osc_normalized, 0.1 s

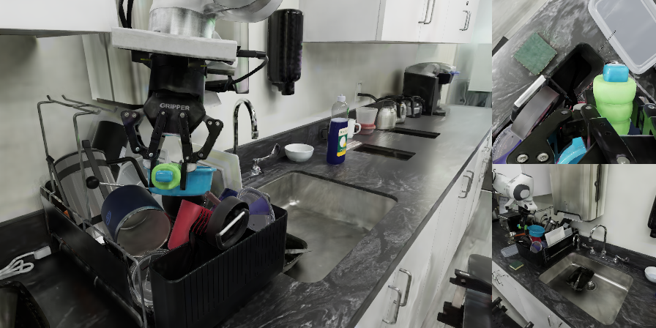R 571 290 265, -10 31 -94, 79 60 12, 36. Camera 247 567 435, 54 -77 -34, -82 -57 -1

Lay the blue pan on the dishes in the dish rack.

[-0.002, 0.001, -0.001, 0.000, 0.002, 0.004, 1.00]
